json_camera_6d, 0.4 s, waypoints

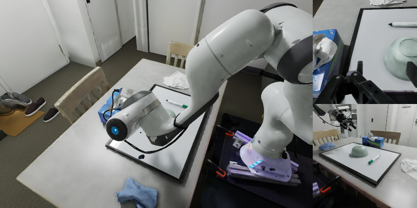R -62 28 811, 15 -15 98, 94 33 -9, 71. Camera 799, 0 -70 -71
{"arm": {"position": [-0.062, 0.028, 0.811], "rotation": [0.311, -0.932, -0.185, 0.939, 0.332, -0.092], "gripper": 0.071}}

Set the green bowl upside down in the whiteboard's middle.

{"arm": {"position": [-0.067, 0.027, 0.810], "rotation": [0.309, -0.931, -0.193, 0.940, 0.330, -0.087], "gripper": 0.070}}
